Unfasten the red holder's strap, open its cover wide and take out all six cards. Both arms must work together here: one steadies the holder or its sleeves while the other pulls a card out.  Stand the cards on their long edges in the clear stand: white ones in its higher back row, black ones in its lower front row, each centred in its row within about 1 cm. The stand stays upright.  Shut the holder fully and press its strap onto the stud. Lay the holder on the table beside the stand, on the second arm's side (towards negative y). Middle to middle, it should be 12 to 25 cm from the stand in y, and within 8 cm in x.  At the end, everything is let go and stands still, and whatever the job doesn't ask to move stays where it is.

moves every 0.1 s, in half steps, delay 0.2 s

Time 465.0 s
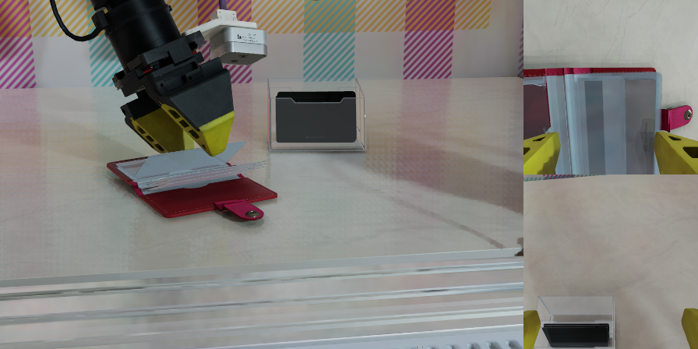C517 R525510443501560580600496502092 L485539399546587485545462419061

L502510498
L501508496
L499508494
L497506494
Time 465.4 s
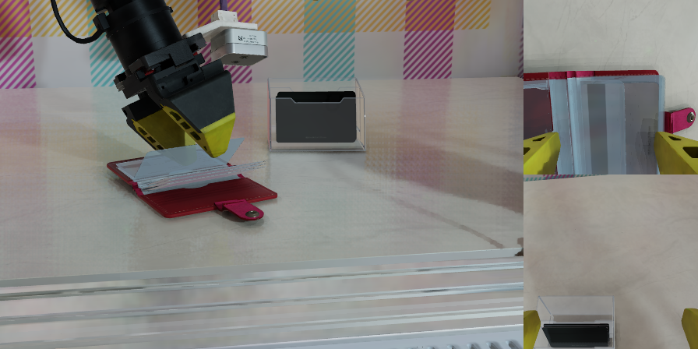C517 R525510443501560580600496502092 L485540399547587486544463418061

L497504494
L497502494
L497502495
L497502495
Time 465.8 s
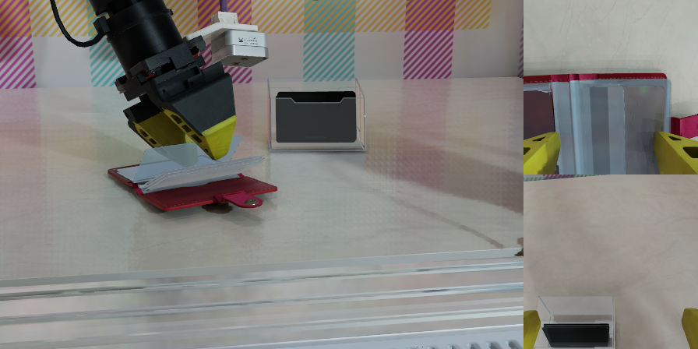C517 R525510443501560580600496502092 L486540400547587487544464418061

L497502495
L499502494
L499502494
L497502495
L497502495
L497502495
L499502496
L497502495
L497502495
L497502495
L497498495511500510500
L496492497522500515500
L496488499533500523500
L496482501541498528500
L495478503544494528494
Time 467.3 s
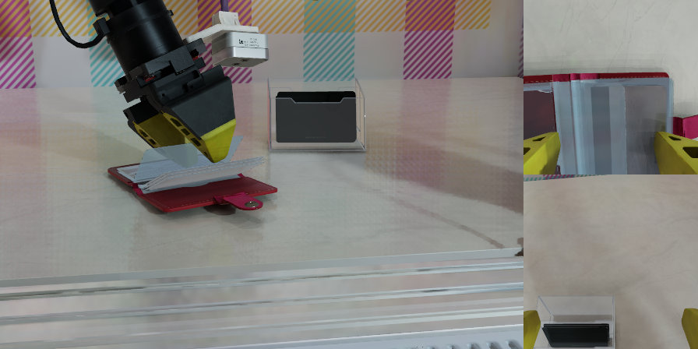C517 R525510443501560580600496502092 L486540399545589491544469416061

L497474508547492527494
L498472514549490525489
L501468518551490523492
L503468521555490522489
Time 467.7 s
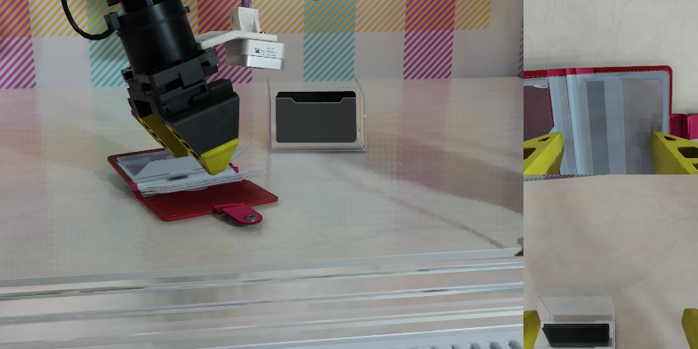C517 R526510443501560580600496502092 L486540395531595506544492410052

L504464529558488520492
L503464533558488518490
L503464535558488516494
L501464538547488509500
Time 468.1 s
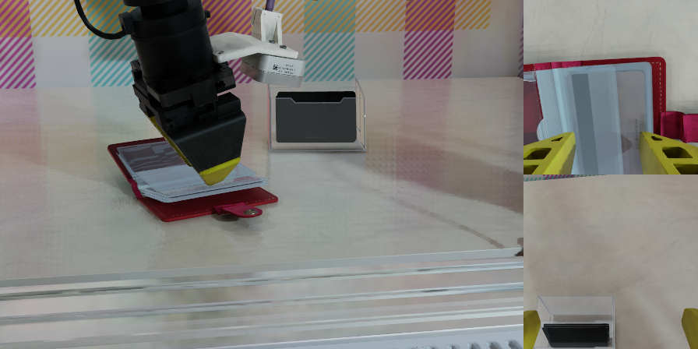C517 R526510443501560580600496502092 L487540391519595523541513410038

L498464540536486503500
L500464540529486498500
L501464536525488495500
L503464535523488495500
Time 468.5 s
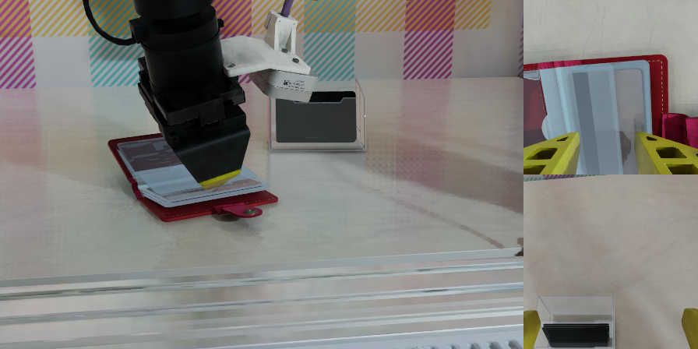C517 R526510443501560580600496502092 L487540391513594533540525412035

L505464533521490493500
L508466531519490493500
L513468526515494492500
L515472522513496492500
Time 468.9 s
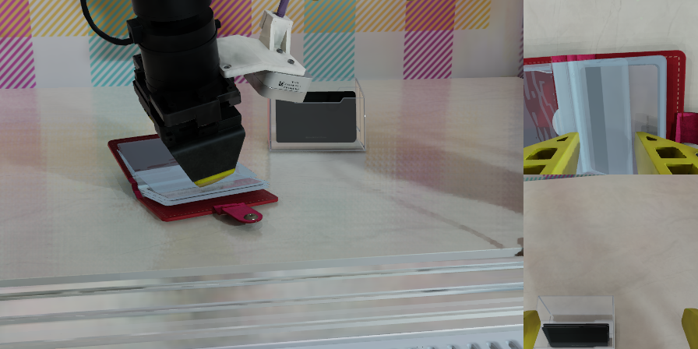C517 R526510443501561580600496502092 L485540392511593536541529414035

L516478516509498491500
L514484512507500493500
L511490508505500495500
L508494503
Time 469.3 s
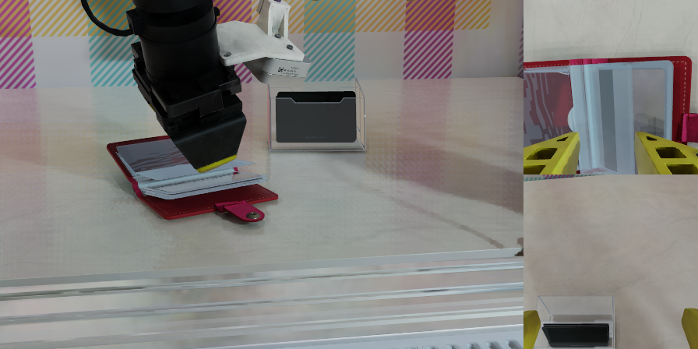C517 R526510443501561580600496502092 L486537394512590542544533417035

L506498501
L504498499
L504498499
L504498499
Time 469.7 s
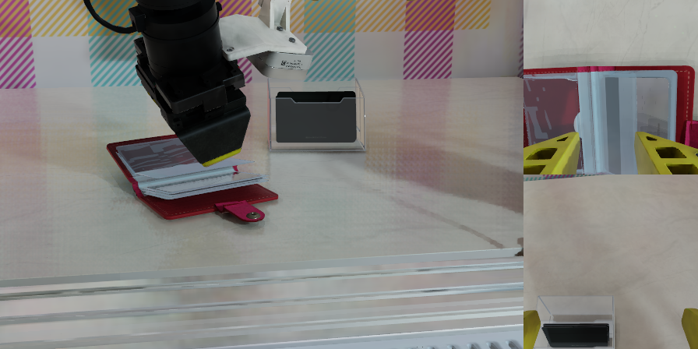C517 R526510443501561580600496502092 L487536395513589543545533417035

L504498499
L504498499
hold
hold
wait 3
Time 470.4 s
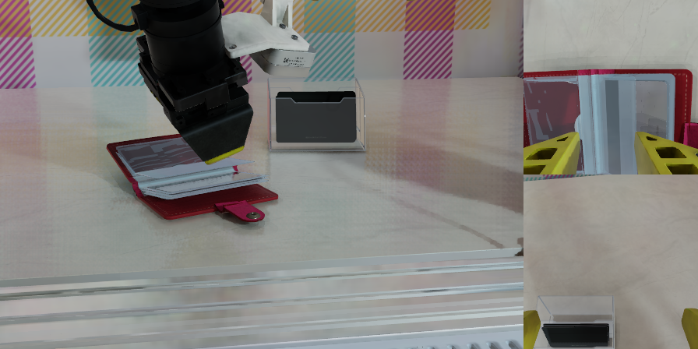C517 R526510443501561580600496502092 L487536395513589543545534417035

L503502492502500502500
L506504487503500505500
L504504488503500505500
L497508495503498505500
L490514501503496506500
L487518504503496506500
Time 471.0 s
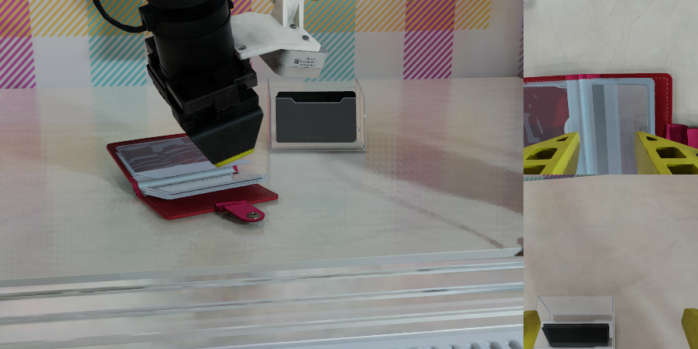C517 R526510443501561580600496502092 L489536393515589543544534416035

L487522504503498506500
L487524506503498506500
L485526504501498506500
L481528503501498508500
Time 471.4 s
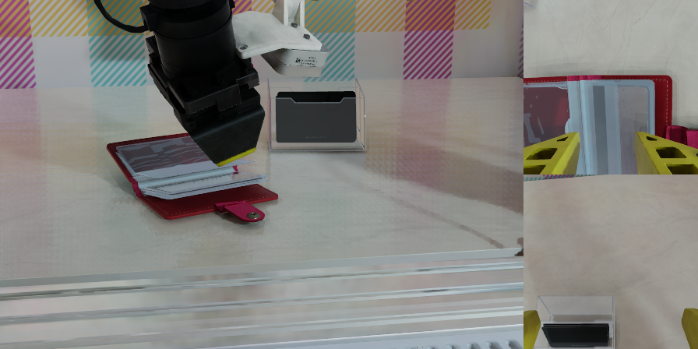C517 R526510443501561580600496502092 L490535393515588544544534417035

L480528501501498508500
L480530501499498510500
L478530499499498510500
L478530499499498510500
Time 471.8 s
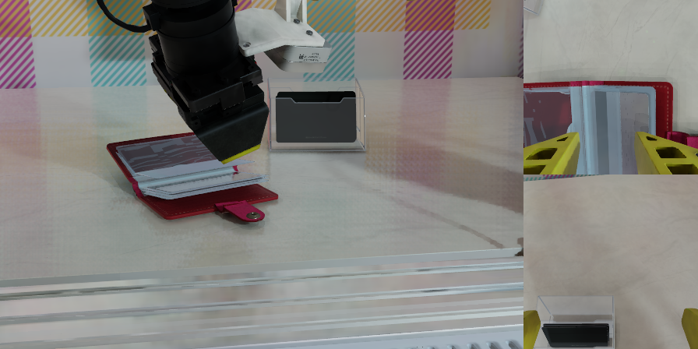C517 R526510443501561580600496502092 L491535394516588545545534417035

L478530497499498510500
L484524498499500508500
L492512501
L497502504
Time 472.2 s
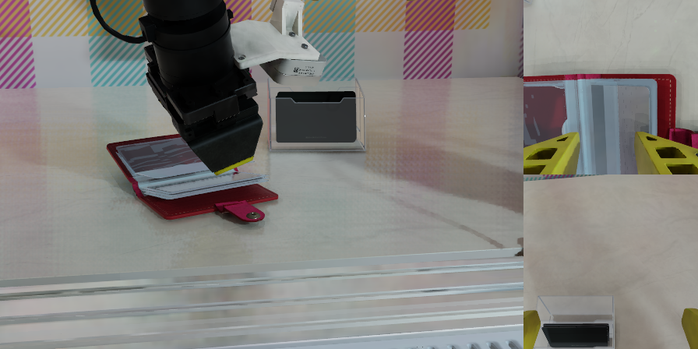C517 R526510443501561580600496502092 L488538393513589545544535417035

hold
hold
hold
hold
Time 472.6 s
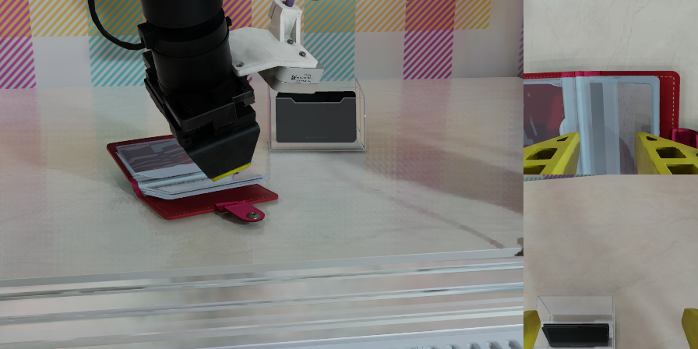C517 R526510443501561580600496502092 L488539393513588545544536418035

hold
hold
L498502502502500502500
L495502505
L493502509
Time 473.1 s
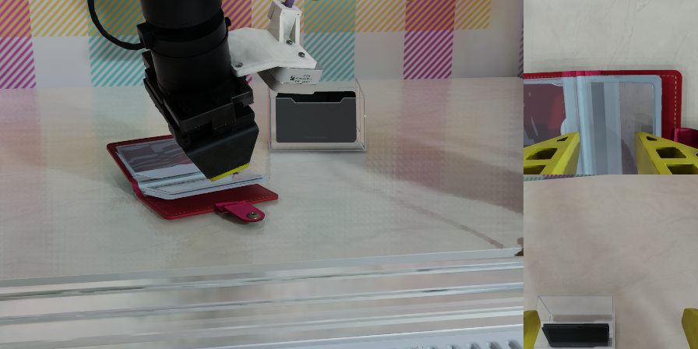C517 R526510443501561580600496502092 L488539393513588545544536418035

L492502513
L494500511
L497498510
L499492508
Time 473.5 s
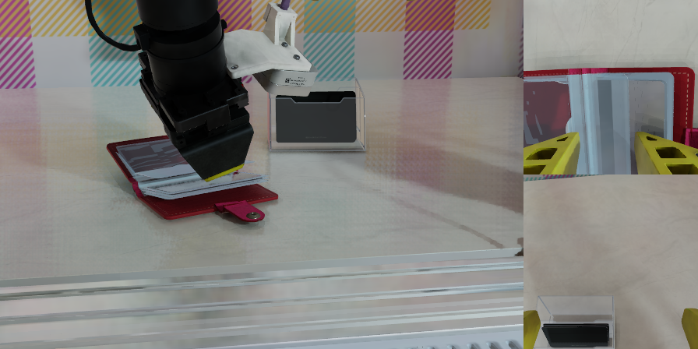C517 R526510443501561580600496502092 L487539395511588546544537418035

L499490510
L501484510
L501480510
L503474510
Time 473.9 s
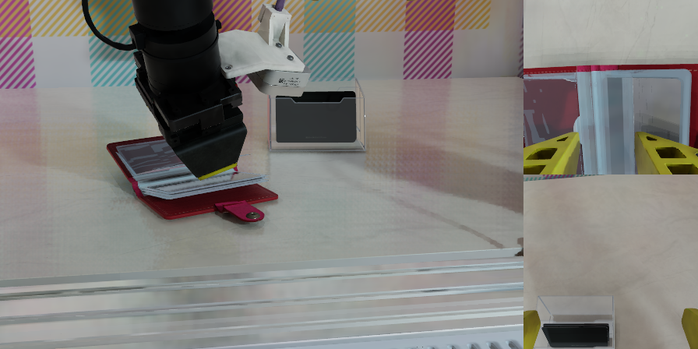C517 R526510443501561580600496502092 L485539396510588546544538418035

L504470513
L504466517
L503460519
L503458521499502494500
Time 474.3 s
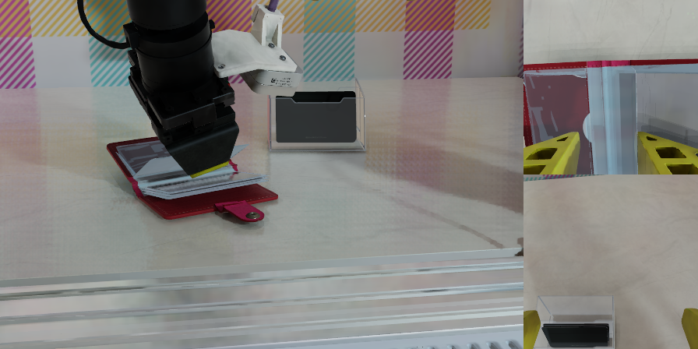C517 R526510443501560580600496502092 L483539398509588546543538418035

L505458521497504492500
L503462523495504489500
L503464523493504489500
L505468525490506486500
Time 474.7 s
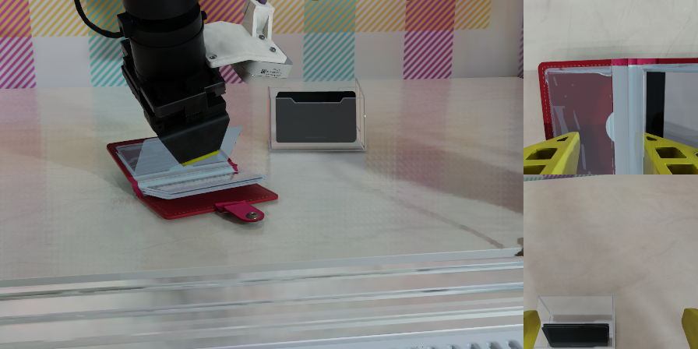C517 R526510443501560580600496502092 L481537402507588546544538419035

L507470525488506486500
L505478525486508484500
L505488523482508483500
L505500519478508483500
